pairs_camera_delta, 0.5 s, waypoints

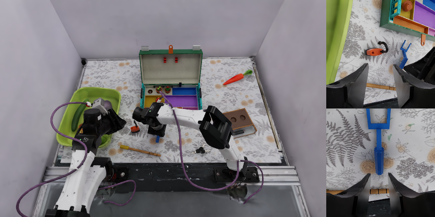R -26 125 987, 11 22 97, 97 19 -15, 27. L -203 67 922, 27 -35 90, 85 -35 -39, 42. Camera 972, -3 -51 -86

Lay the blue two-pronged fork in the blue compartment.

R: position x=+19 y=-29 z=-14 rotation rx=+7.3 ry=-8.0 rz=-6.4 grip=-1 | L: position x=+43 y=+59 z=+12 rotation rx=+10.4 ry=-7.7 rz=+8.4 grip=+1
